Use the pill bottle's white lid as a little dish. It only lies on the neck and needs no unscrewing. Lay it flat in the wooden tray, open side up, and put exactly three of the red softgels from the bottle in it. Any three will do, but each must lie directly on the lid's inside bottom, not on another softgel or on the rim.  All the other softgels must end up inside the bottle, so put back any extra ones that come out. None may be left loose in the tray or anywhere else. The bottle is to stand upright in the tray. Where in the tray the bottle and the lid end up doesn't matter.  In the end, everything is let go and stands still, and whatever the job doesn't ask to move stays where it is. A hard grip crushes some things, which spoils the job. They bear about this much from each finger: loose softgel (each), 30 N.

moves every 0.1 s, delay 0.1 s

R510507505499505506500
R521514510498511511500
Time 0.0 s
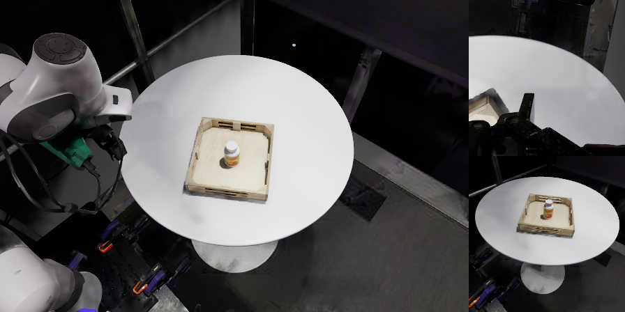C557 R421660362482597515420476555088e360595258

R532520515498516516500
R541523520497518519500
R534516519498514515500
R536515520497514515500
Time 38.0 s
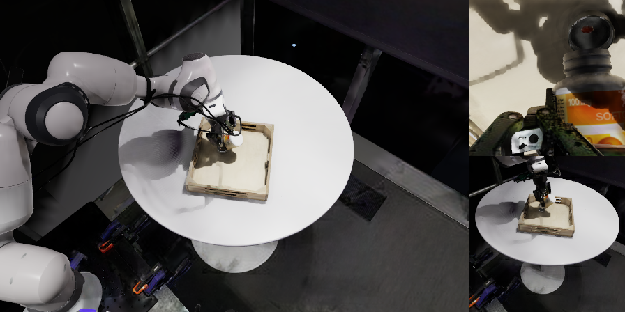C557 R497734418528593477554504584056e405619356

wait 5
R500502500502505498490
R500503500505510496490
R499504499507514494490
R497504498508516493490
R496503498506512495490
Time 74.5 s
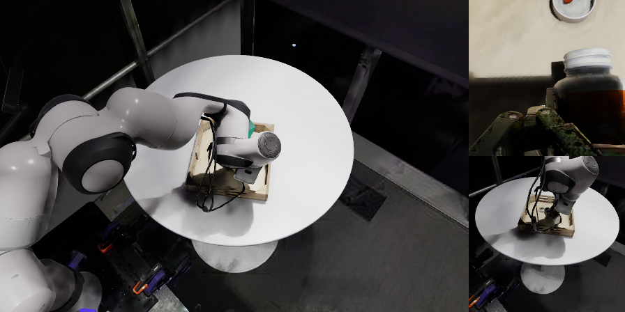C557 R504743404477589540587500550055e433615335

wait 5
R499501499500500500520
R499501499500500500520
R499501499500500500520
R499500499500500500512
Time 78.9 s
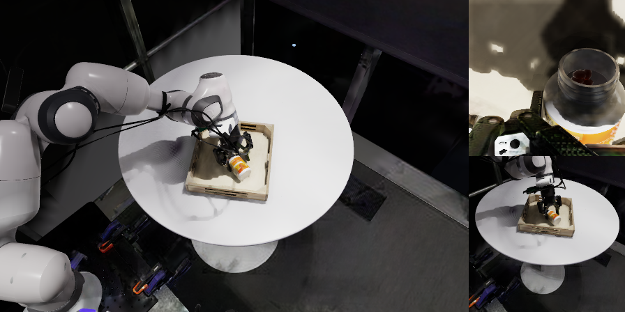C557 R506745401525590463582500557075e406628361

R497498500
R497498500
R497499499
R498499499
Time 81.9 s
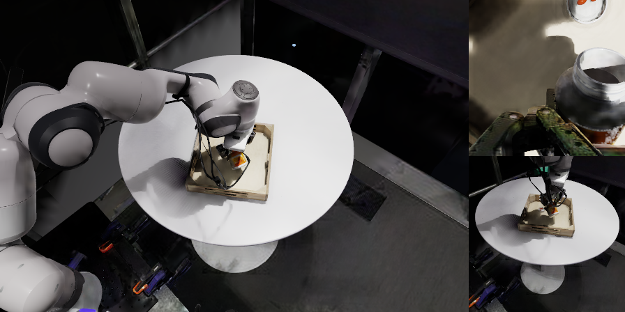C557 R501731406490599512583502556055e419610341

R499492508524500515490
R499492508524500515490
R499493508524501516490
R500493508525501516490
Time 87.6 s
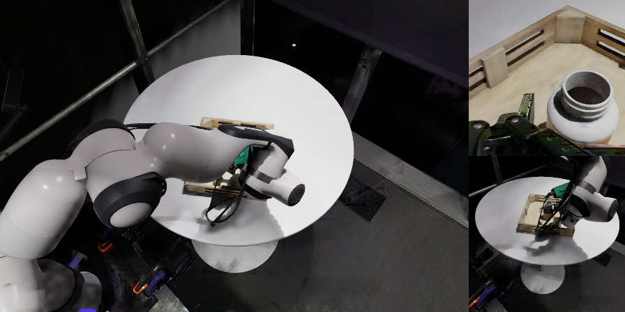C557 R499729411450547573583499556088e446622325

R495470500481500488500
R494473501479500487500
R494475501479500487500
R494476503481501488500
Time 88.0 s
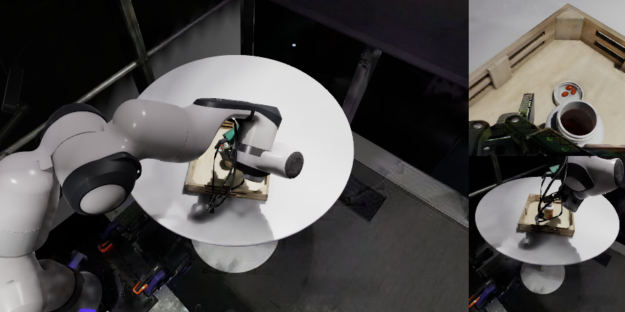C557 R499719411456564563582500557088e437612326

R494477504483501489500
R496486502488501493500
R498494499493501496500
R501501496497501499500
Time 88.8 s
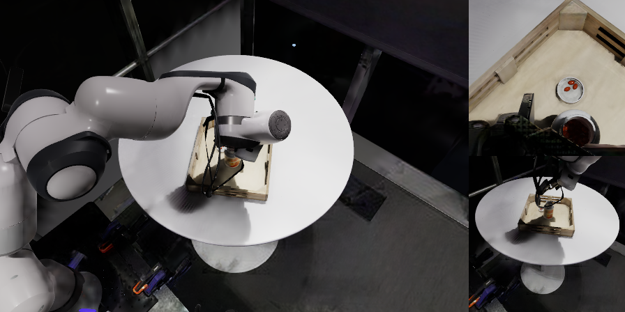C557 R497711413464578551582500557088e427604327

R502502500
R502502501
R502501502
R501501502
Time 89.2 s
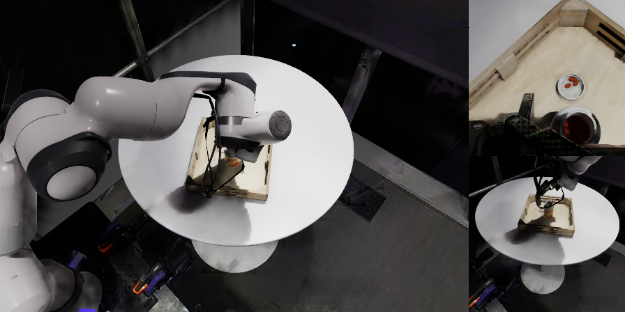C557 R497712412465579551582500557088e427604327

R501501502
R501501502
R501501502
R502500502
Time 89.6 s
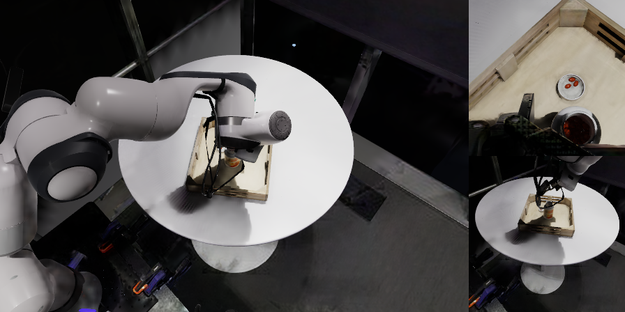C557 R497712412464579551582501557088e427605327

R502500502
R502499501
hold
hold
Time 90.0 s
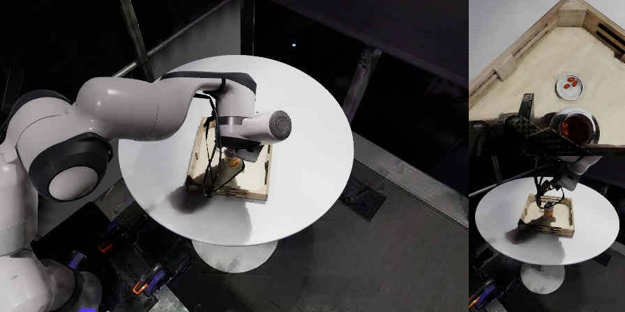C557 R497712413465579551582501557088e427605327

hold
hold
hold
hold
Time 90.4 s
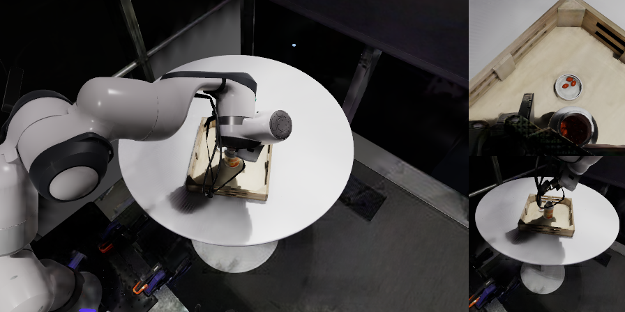C557 R498712413465579551582500557088e428605327

hold
hold
hold
hold
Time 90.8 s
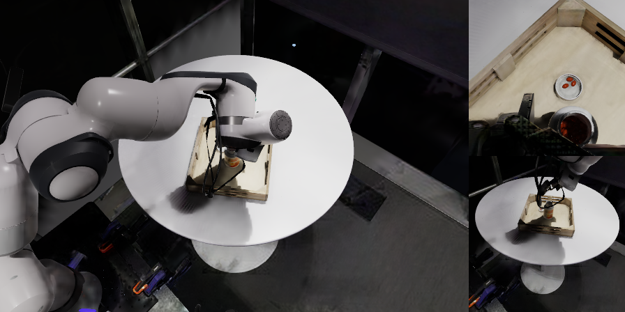C557 R498712413465579551582500557088e428605327

hold
hold
hold
hold
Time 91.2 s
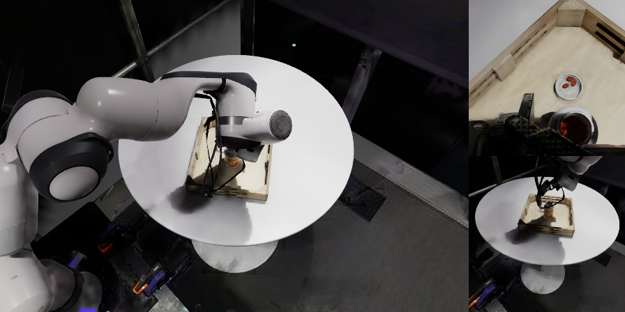C557 R498712413465579551582500557088e428605327

done
